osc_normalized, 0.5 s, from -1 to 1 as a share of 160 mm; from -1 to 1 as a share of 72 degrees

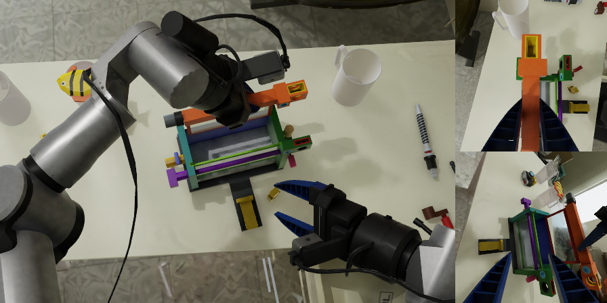R 322 -61 198, 44 73 -53, 72 6 69, 54. L 496 -3 215, 15 -48 -87, -95 -30 0, 22. Camera 138 31 1125, 28 1 -96, 2 -100 0

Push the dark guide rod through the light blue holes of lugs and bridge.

[0.000, 0.000, 0.000, 0.000, 0.000, 0.000, -0.09, -0.003, 0.011, -0.038, 0.000, 0.000, 0.000, 0.87]
